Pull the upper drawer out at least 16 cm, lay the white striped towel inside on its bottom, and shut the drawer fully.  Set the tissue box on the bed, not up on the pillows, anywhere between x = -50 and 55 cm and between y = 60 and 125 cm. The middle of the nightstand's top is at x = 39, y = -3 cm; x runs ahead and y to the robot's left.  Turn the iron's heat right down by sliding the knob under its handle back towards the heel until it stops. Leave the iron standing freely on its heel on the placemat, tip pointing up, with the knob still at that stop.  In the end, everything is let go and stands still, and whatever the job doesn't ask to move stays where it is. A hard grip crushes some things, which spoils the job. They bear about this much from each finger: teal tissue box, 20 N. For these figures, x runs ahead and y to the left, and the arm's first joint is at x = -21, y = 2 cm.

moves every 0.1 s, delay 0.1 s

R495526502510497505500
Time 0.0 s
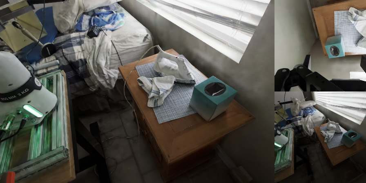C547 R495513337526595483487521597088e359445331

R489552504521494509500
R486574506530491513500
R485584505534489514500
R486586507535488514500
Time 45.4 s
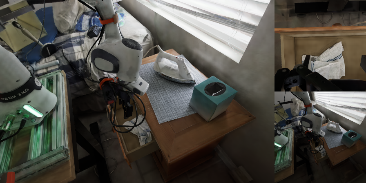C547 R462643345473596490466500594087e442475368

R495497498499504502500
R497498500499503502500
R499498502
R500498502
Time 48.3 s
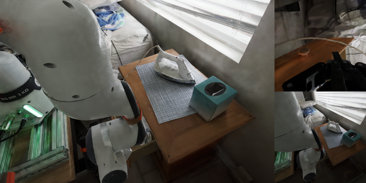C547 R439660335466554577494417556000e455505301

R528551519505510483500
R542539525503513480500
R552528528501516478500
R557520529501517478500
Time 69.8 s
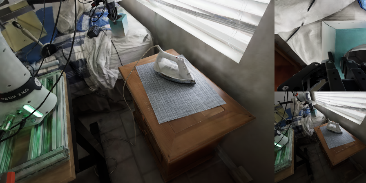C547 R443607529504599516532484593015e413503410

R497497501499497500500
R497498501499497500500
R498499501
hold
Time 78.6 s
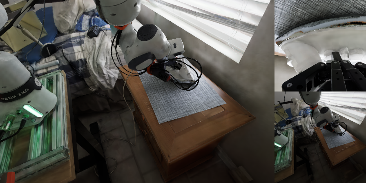C547 R534627401539582542429498571001e460493335

R487504512497498499500
R485504512497499499500
R488504508
R491503503
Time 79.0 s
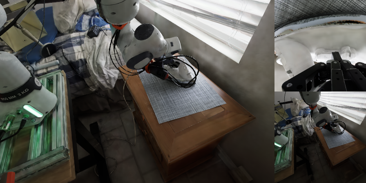C547 R531627405540581543428499569001e460493338

R493503500
R493503499
R493503499
R493503499
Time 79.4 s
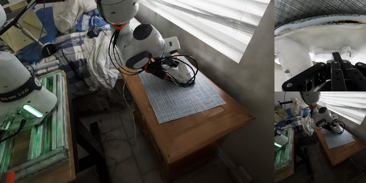C547 R531627406540581543428499569000e460493339

R493502500
R494501500
R495499500
R497498499
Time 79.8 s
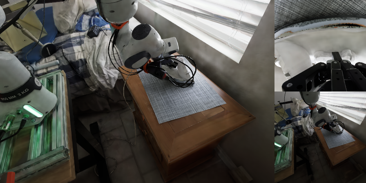C547 R530628406540582541429500570000e459493341

R499499498
R500499498
hold
R502500499
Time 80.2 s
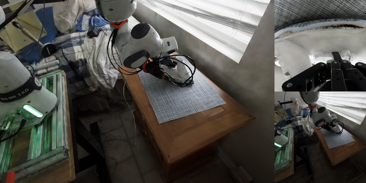C547 R529628406540582541428500570000e459492342

R502500499
R502500499
R502500499
R502500499
R502500499
R500492493
R499484487
R493472480
R487463477
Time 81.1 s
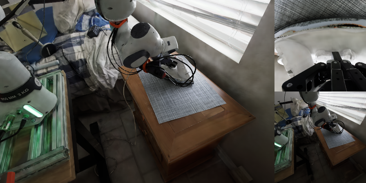C547 R530626403541582540429501570000e458489339

R483456476500494501514
R482453477499489502500
R488451476496478502511
R495450475494469501500
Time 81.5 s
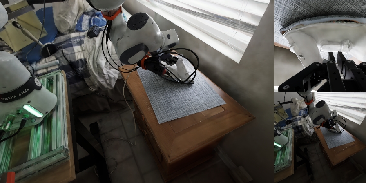C547 R526614398536583543423501563015e452481328

R503452475493462499511
R510454476493459498511
R521466484494457497520
R531477497496457497512
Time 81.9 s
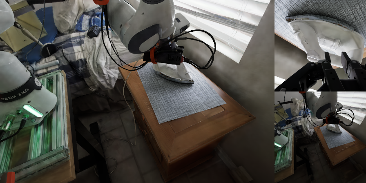C547 R524602390518588544405503532026e445476309

R539490508498456498522e521551477
R543499513499456498513
R546504513498457499523
R547507512498458500515
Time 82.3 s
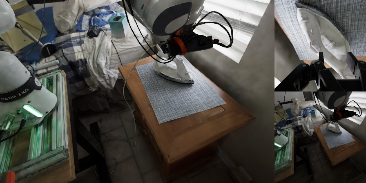C547 R530597389497591540401504485048e446484302

R546511511497459500521
R545515510496461499514
R539526507496466499507
R533537504496471499500
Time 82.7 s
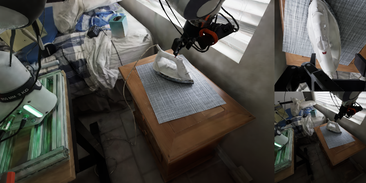C547 R538597392479593530420501440070e456496311

R527535500497481499500
R522528498498491499500
R519519495499497498500
R517512492
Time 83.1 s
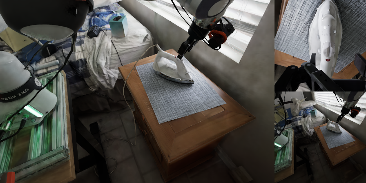C547 R541604395474593525431499428070e461503318

R516508491
R515508492
R512507495
R508507498
